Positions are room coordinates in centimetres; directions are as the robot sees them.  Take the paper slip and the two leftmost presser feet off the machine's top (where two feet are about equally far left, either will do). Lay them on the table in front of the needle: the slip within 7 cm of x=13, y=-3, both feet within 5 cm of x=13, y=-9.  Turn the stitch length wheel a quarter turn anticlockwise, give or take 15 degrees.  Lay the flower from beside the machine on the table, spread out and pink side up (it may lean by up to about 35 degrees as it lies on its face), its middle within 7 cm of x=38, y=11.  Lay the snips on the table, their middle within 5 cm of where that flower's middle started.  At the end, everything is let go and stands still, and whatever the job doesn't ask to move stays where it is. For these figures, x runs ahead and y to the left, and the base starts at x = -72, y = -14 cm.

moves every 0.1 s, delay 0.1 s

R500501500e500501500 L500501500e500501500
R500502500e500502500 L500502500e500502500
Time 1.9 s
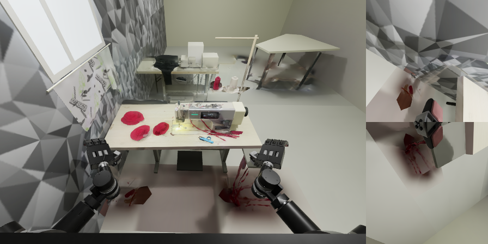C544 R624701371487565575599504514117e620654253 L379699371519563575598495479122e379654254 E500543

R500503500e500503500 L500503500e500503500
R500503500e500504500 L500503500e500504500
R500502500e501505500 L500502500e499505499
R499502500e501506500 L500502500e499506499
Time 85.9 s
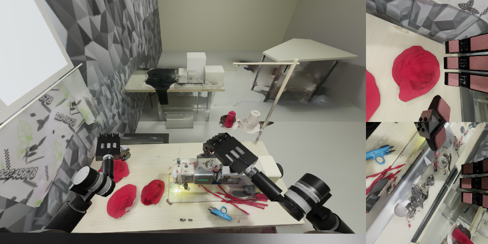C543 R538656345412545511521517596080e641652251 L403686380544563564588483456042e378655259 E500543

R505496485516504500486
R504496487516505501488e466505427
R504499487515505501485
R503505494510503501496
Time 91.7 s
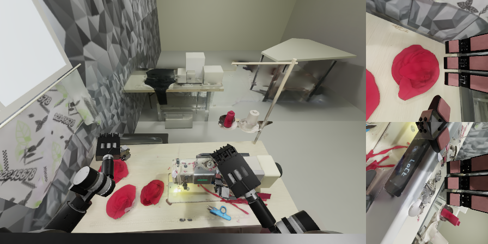C543 R540661343413537534530484594044e618655215 L403686380544563564588483456042e378655259 E500543

R500503500
R500502500
R500502500
R500503500
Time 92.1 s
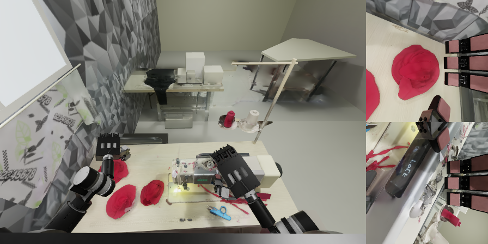C543 R540662343413537534530484594044e618655215 L403686380544563564588483456042e378655259 E500543

R500502501
R500500502
R501500502500500500496
R500500502
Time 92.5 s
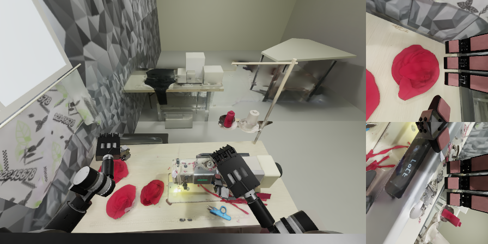C543 R540663343413537534530484594041e618655215 L403686380544563564588483456042e378655259 E500543

hold
R500500502
R501500502500501500496
R501500503
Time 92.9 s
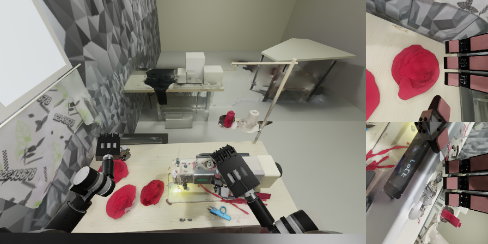C543 R540663343413536533529484594037e618655216 L403686380544563564588483456042e378655259 E500543

R502500502
R500500500 B500500500
R500500500
hold
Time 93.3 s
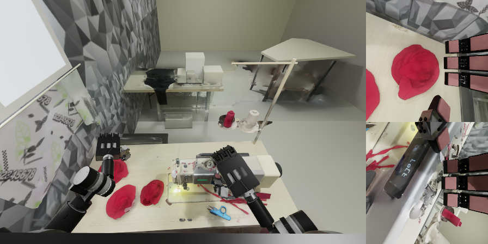C543 R540663344413537534530484594035e617655215 L403686380544563564588483456042e378655259 E500543

hold
hold
R500494500
R500488500
R500486500
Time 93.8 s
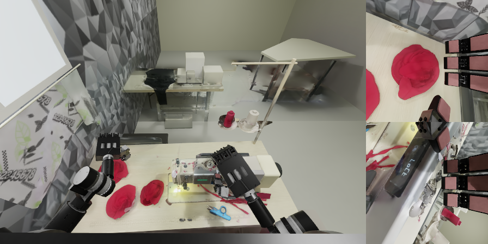C543 R540661343414537534530484594035e617655215 L403686380544563564588483456042e378655259 E500543

R500490500
R500496500
hold
hold
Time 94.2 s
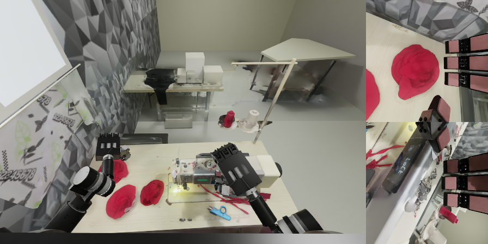C543 R540658343414537534530484594035e619655216 L403686380544563564588483456042e378655259 E500543

hold
R500502500500499500505
R500504499500499500505
R500505499
R500504500
R500503500499500500506
